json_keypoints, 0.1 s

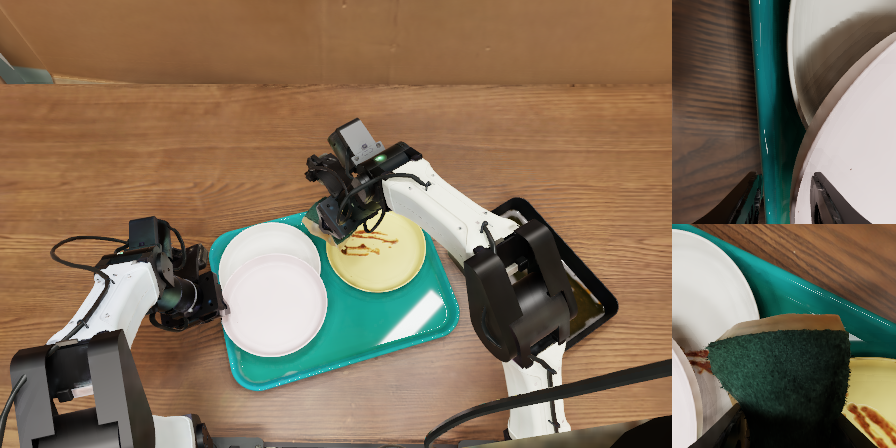R 384 48 92, 10 40 -91, 68 -69 -23, 37. L 233 242 51, 10 -32 -94, 26 -91 33, 26. Camera -22 30 915, 44 1 -90, 1 -100 -1
{"right": {"points": [371.9, 0.4, 201.1, 365.1, 68.1, 98.3, 403.7, 28.8, 85.4]}, "left": {"points": [221.7, 280.3, 164.0, 239.1, 221.2, 58.5, 227.2, 262.5, 43.2]}}

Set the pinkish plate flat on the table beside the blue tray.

{"right": {"points": [372.3, 0.9, 201.7, 367.5, 66.8, 98.3, 402.4, 31.2, 86.7]}, "left": {"points": [222.6, 282.2, 165.3, 241.1, 223.7, 59.7, 229.1, 265.4, 44.5]}}
